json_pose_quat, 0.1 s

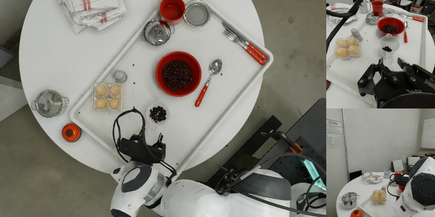R 512 182 85, 30 -63 -72, -89 -45 2, 52. Camera 511 130 1393, 3 -3 -100, -72 -69 0
{"arm": {"position": [0.512, 0.182, 0.085], "rotation": [0.206, 0.792, -0.481, 0.316], "gripper": 0.052}}

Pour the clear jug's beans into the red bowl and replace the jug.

{"arm": {"position": [0.516, 0.176, 0.080], "rotation": [0.203, 0.784, -0.489, 0.324], "gripper": 0.053}}
